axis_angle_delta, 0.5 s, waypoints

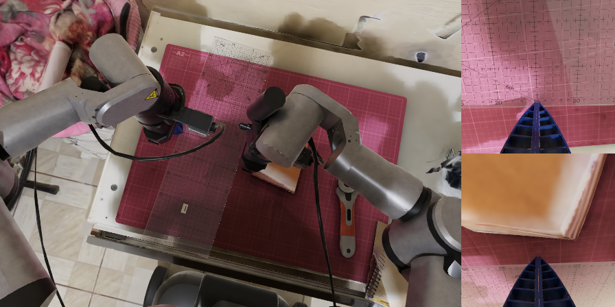R 387 57 35, 2 20 -98, -99 10 0, 0. L 399 217 36, -2 -20 -98, -100 8 1, 0. Camera 194 53 891, 20 4 -98, 23 -97 1

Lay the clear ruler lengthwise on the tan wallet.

right position: 0.9 -9.3 0.6; rotation: 0.96 -0.13 0.23 1.5
left position: 1.0 -11.3 0.5; rotation: -0.78 -0.15 -0.61 1.6
